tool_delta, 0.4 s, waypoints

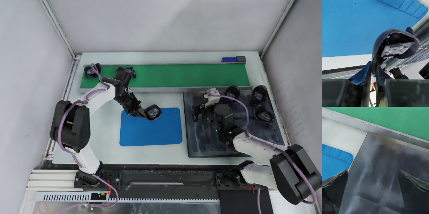R 167 831 484, -35 31 88, 93 -2 37, 84. L -99 852 452, 46 89 3, 75 -40 53, 5. Camera 950, -2 86 50, 100 2 0

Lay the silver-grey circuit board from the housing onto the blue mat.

R509463509535507490501 L488470542505487519495
